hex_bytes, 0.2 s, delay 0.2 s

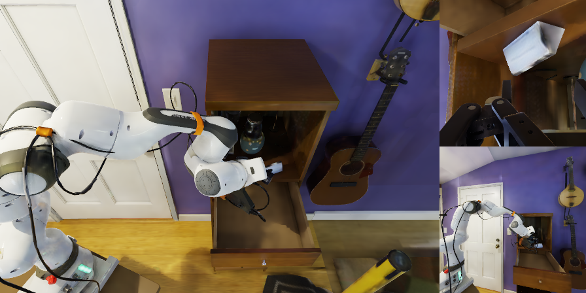R 156 701 564, 54 58 61, -75 0 67, 60. Camera 401, 0 72 69, 100 0 0

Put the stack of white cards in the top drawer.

7F57FE800800800800506
